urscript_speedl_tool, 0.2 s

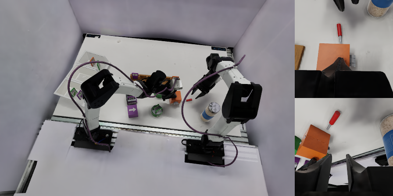R 294 785 440, -14 99 -4, 67 6 -74, 26. L 180 803 441, 90 43 6, 6 1 -100, 0. Camera 891, 2 88 47, 100 -2 0

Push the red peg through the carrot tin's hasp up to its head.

speedl(in_tool([0.050, -0.011, 0.058, -0.11, 0.49, 1.27]), a=5) # right
rq_move(176) # right
speedl(in_tool([0.000, 0.000, 0.000, 0.00, 0.00, 0.00]), a=5) # left
rq_move(255) # left
